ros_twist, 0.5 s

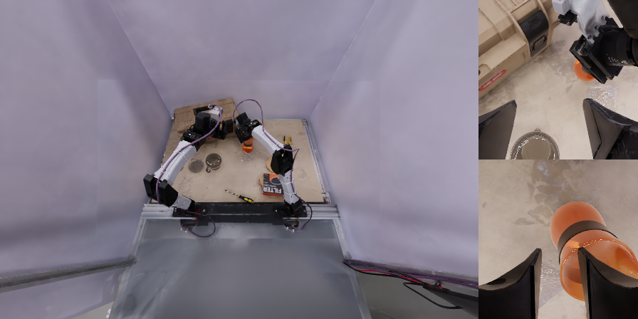R 457 -21 118, 45 21 -87, 51 -85 6, 37. L 397 115 288, 77 -41 -49, -42 -90 9, 69. Camera -162 16 961, 48 -1 -88, 0 -100 1

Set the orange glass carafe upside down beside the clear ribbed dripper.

right_twist: {linear: {x: 0.000, y: -0.002, z: -0.004}, angular: {x: -0.01, y: 0.01, z: 0.00}}
right_gripper: {position: 0.038}
left_twist: {linear: {x: -0.001, y: 0.000, z: -0.001}, angular: {x: 0.00, y: 0.00, z: 0.00}}
left_gripper: {position: 0.070}
